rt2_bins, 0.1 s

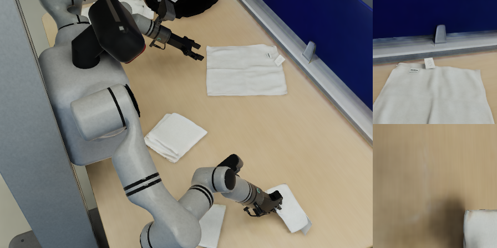R 388 -321 74, 62 1 -78, 78 2 62, 9. L 424 327 143, 80 -21 -56, -24 -97 2, 64. Camera -70 -785 1082, 25 62 -74, 93 -37 0

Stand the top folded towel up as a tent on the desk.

0 128 128 122 129 124 128 255 128 128 128 128 128 128 0
